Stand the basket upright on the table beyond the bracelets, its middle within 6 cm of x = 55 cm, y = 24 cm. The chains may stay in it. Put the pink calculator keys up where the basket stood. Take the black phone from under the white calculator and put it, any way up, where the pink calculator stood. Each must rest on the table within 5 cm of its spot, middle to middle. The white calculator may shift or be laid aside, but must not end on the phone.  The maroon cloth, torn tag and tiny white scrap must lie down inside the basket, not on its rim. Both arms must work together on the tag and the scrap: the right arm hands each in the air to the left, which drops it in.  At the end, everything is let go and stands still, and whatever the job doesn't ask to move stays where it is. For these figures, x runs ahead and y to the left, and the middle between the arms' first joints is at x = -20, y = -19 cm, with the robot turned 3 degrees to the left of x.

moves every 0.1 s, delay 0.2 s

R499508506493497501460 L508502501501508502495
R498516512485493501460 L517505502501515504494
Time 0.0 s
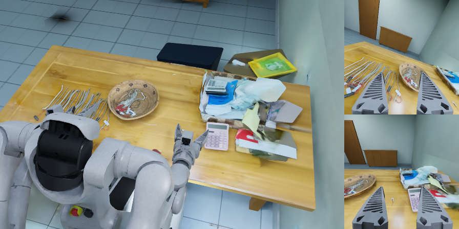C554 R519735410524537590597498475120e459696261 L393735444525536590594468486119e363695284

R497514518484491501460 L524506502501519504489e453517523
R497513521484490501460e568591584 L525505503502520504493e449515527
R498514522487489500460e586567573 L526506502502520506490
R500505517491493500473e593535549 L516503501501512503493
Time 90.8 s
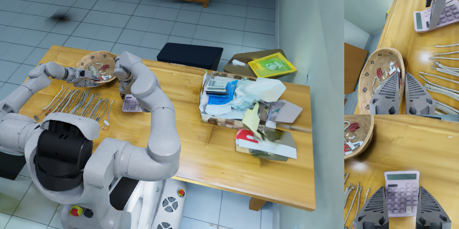C554 R442782491501596527600500497119e476681400 L388775520543576548500553415033e325690399

R497503498e500498500 L498503498
R498502498e504498502 L499502499
R500493507 L499502499
R497495505
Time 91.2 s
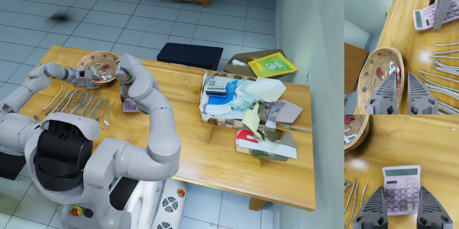C554 R443784488501597525600499496120e475682399 L387776520543577548500553415035e325690399

R497498502
R497500500
hold
hold
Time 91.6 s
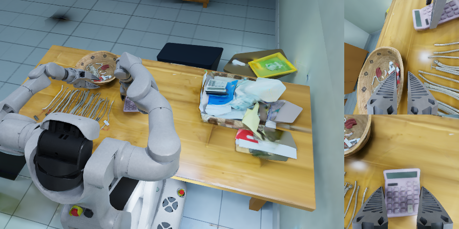C554 R443783490501597526600499496120e475681399 L387776519543577548500553415035e325690399

hold
hold
hold
R500484501 L496493497
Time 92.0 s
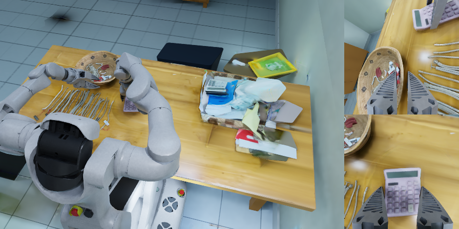C554 R442783490501597526600500496120e474681399 L387776519543577548500553415035e325689399

R500469501 L493487492
R501461502 L492485489
R501474502e543475513 L495493490
R512476500505505503494e590466516 L494489489
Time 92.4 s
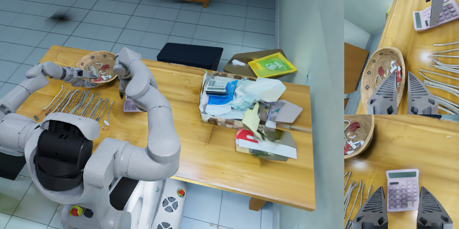C554 R443774490502597524600499496120e474678400 L385772518543576549500554416035e322687396

R526466503509510504494e618455514 L492480486
R535472500512512505488e644449510 L490479486
R534487494514513506488e668444505 L491483486
R529494492516511503489e678436503 L494487488
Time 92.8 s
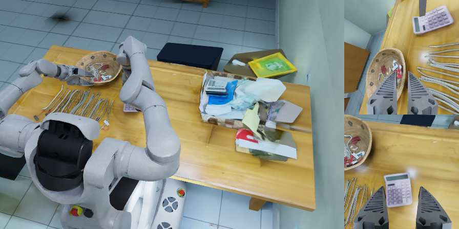C554 R451763491499597523599505486108e472679399 L382764514543576549500554416035e318683393

R527495490518513502488e696426497 L494486489
R529492489521515503488e713419491 L494483488
R527491491523513505491e725418487 L495485490e495499491
R531487492528512507488e748423478 L498496492e499507494
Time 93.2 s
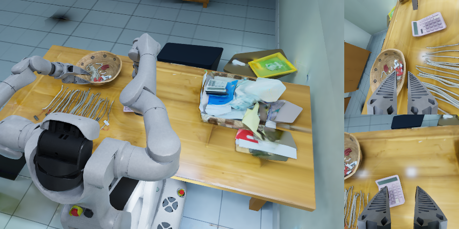C554 R462761491500598522595506471086e469679398 L379756511543576549500554416035e315679389

R542486489530515509488e765426468 L502504495
R539483490533514511492e779434463 L502503497
R543482488536514513488e799446452
R550482485540515516488e814456442
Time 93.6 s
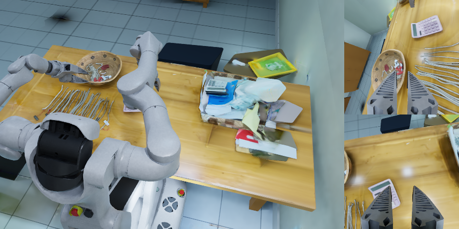C554 R470758492507597522591502458070e463672398 L378755509543577548500553416035e314679387

R548483483541512518493e822462436
R554482480545513520488e832466425 Le502508499
R563480478548515522488e842470414 Le502508499
R557481477550511524494e848476409 L502502499
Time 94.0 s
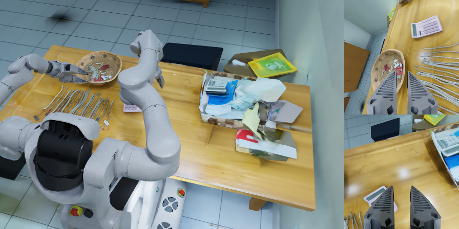C554 R478755493515597521585499447053e461667398 L378755509542577548500553415035e314679387

R561482474553511526490e857486398
R564481471556510529494e866498387
R547483465556500531500e871511383
R543487454556494533488e877522372
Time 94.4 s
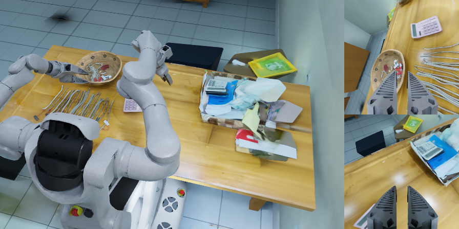C554 R495752498533592523564496424034e459660399 L378755509543577548500553415035e314681387

R552488450559497534488e881528362
R539488446556489535494e881527362
R526485441553478533500e883528359
R534486438556478533500e886534349
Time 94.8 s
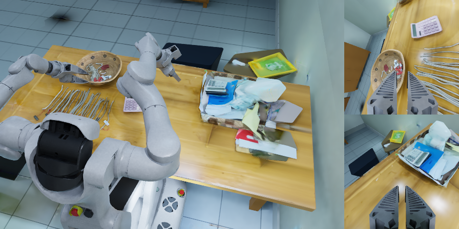C554 R506753501542587525545504411022e458659399 L378755509543577548500553415035e314681387

R533485438556478533500e886533349
R533484439556478533500e886533349
R532484440556478533500e886533349
R532483441556478533500e886532349
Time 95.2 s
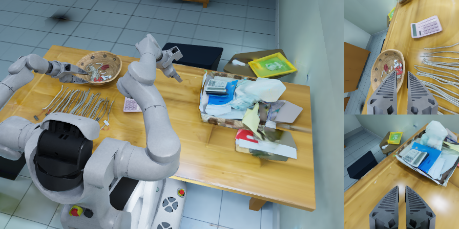C554 R506753500543587524545503411022e459659399 L378755509543577548500553415035e314681387

R532483441556478533500e886532349
R532483441556478533500e886532349
R532483441556478533500e886532349
R532483441556478533500e886532349
R532483441556478533500e886531349
R532483441556478533500e886531350
R532483441556478533500e886531350
R532483441556478533500e886531350
R532483441556478533500e886531350
R500500500500500500500
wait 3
R501500502e501501500
R503500509503501500500e504505502
R505501518506503500500e508510503
R508501526509504500500e512516504
R512502530511505500500e516521504
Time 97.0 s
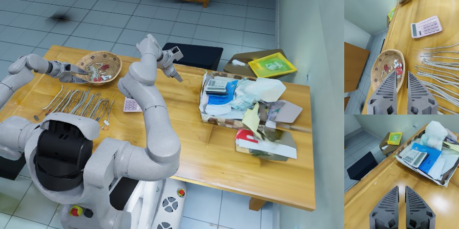C554 R508753502543586526543505410022e460661399 L378755509543577548500553415035e314681387

R515502534513506500500e519526504
R517502534515507500500e522530503
R519502532516508500500e523534500
R519501528517508501500e526536498
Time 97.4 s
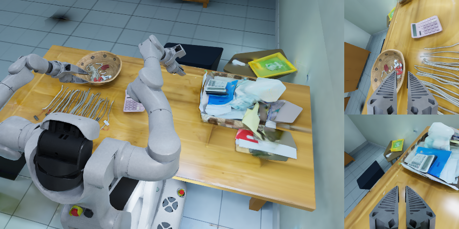C554 R513753515546581536536520409022e466669400 L378755509543577548500553415035e314681387

R521502521518509502500e525538494
R525496518519510501500e528538492
R531487517523512501500e535542489
R535483513526513501500e540548484
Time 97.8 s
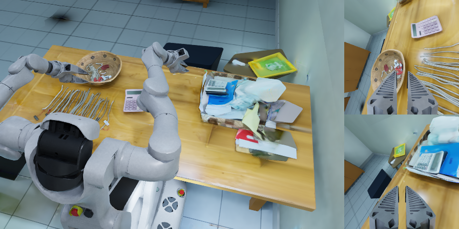C554 R517756524549574547528538412022e473682399 L378755509543577548500553415035e314681387

R534479508528514501500e547553480
R529476502528513502500e557556477
R518483491522510503500e569554476
R507498483514507503500e591552479
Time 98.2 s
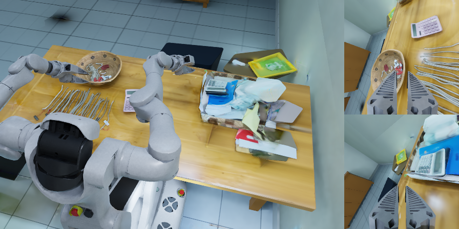C554 R530752527556558559513564425022e471692393 L378755509543577548500553415035e314681387

R502504483510504505500e610554481
R503500483509502504500e621558479
R500497484509500503500e626563476
R498497485509499502500e628564475
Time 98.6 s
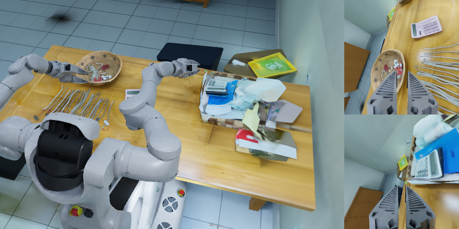C554 R533752522561553560503573432022e463695389 L378755509543577548500553415035e314681387

R494495488508497501500e629566475
R491496490507496501500e630566475
R491496490507496501500e630566475
R492496490507496500500e630566475
